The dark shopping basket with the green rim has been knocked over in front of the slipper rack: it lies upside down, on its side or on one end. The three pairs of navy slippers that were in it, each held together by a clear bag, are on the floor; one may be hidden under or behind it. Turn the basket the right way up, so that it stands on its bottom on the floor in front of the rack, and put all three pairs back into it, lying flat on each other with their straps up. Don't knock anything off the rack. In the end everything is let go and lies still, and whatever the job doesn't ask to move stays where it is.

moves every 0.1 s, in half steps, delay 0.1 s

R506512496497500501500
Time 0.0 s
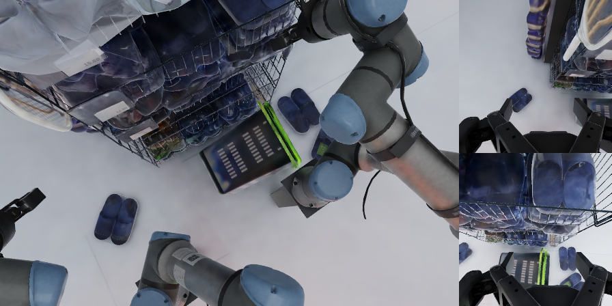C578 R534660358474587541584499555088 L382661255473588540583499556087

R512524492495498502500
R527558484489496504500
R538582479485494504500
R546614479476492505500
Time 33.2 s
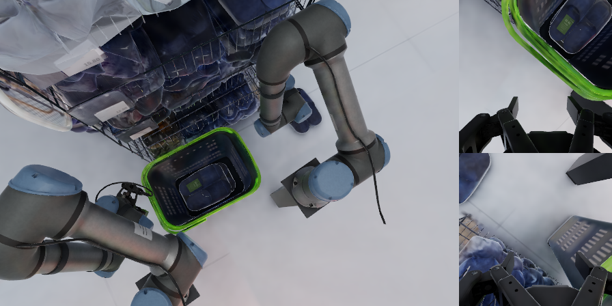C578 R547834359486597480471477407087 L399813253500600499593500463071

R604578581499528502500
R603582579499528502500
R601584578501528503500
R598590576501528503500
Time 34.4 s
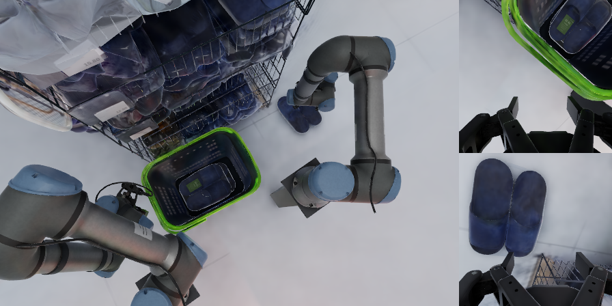C578 R600885402475597495430479432087 L399813253500600499593500463071

R591600571506524501500
R585590564504522500500
R575580557504522500500
R552556541503514499500
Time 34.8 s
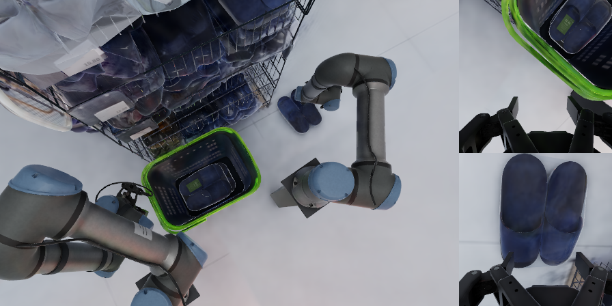C578 R615902415475597503421481442087 L399813253500600499593500463071

R536538527502510501500
R515516511
R507508503
hold
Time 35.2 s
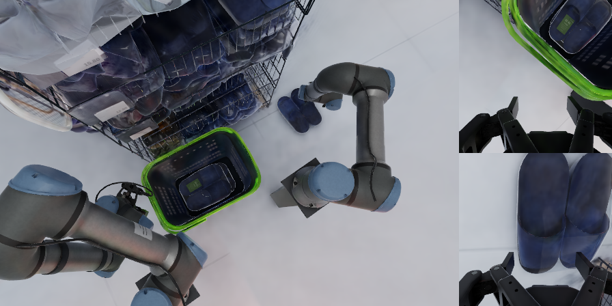C578 R620906418475597505418482445087 L399813253500600499593500463071

hold
R492518499500504500500
R486536498498508499500
R479562502
R481574504
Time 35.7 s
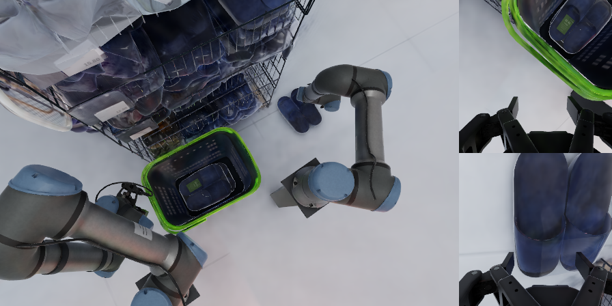C578 R618912418476597505416481448087 L399813253500600499593500463071

R483566503
R488546501
R496520500500498500460
R497508501500498500460
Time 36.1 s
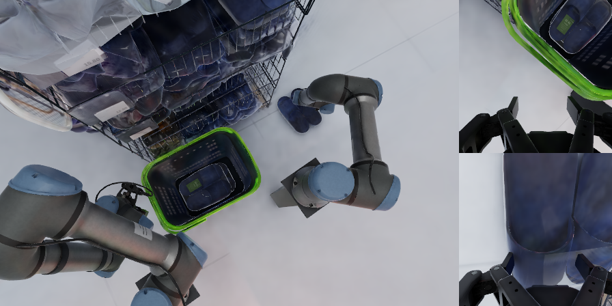C578 R616922418476597505416481448087 L399813253500600499593500463071

R499500502500500500460
R501500503500500500460
R501500503500500500460
R500500500500500500460
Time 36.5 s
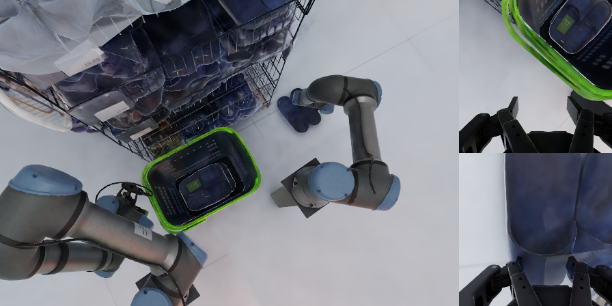C578 R615921419475597505417481448059 L399813253500600499593500463071

R501500498500500500460
R501500498500500500460
hold
hold
